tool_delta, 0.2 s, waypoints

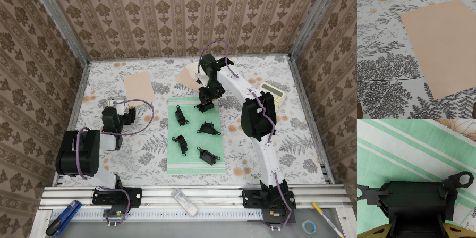R 94 871 568, -13 99 3, 89 10 45, 31. L -311 876 541, -3 41 91, 99 11 -1, 79. Camera 943, -5 88 48, 100 5 0

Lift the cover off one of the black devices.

R503496469499507499469 L500500500500500500499
